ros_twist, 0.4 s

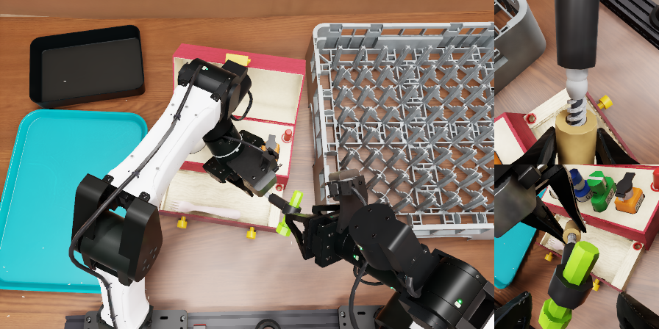R 173 -64 248, 53 57 -63, 33 -82 -47, 52. L 248 15 175, -45 -42 -79, -70 71 2, 22. Camera 32 36 907, 33 -1 -94, -2 -100 1

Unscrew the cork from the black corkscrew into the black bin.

right_twist: {linear: {x: 0.027, y: 0.032, z: -0.059}, angular: {x: 0.30, y: 0.40, z: -0.41}}
right_gripper: {position: 0.052}
left_twist: {linear: {x: 0.000, y: 0.000, z: 0.000}, angular: {x: 0.00, y: 0.00, z: 0.00}}
left_gripper: {position: 0.016}
